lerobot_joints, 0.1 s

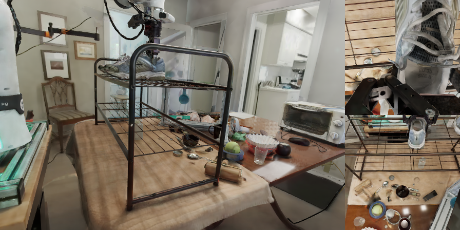R joints 15 -4 1 -124 0 121 22, 503 150 388, 0 0 -100, 10 99 0, 73. Camera 201 -661 358, 45 86 -23, 89 -45 7
{"j1.pos": 15.4, "j2.pos": -3.6, "j3.pos": 1.1, "j4.pos": -123.7, "j5.pos": -0.1, "j6.pos": 120.6, "j7.pos": 22.0, "grip.pos": 82}

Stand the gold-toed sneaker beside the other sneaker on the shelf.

{"j1.pos": 15.8, "j2.pos": -3.5, "j3.pos": 2.4, "j4.pos": -119.1, "j5.pos": -0.4, "j6.pos": 115.7, "j7.pos": 23.3, "grip.pos": 38}
